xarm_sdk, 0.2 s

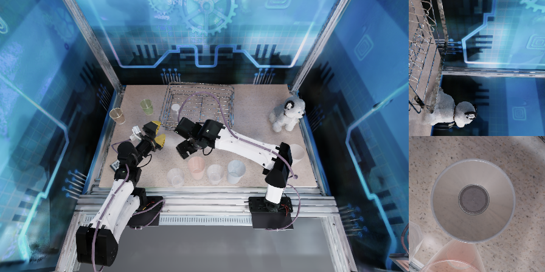R 213 59 210, 34 26 -91, 62 -79 1, 92. L 273 198 239, 84 -55 -3, 3 0 100, 93. Camera -170 1 957, 50 1 -87, 1 -100 0
right.set_servo_cartesian([213.0, 58.9, 210.0, 179.7, -25.0, 38.1])
right.set_gripper_position(838)
left.set_servo_cartesian([272.6, 197.9, 238.7, 91.5, 0.9, 56.8])
left.set_gripper_position(849)

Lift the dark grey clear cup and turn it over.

right.set_servo_cartesian([220.5, 71.1, 203.3, 181.0, -27.0, 38.1])
right.set_gripper_position(850)
left.set_gripper_position(850)
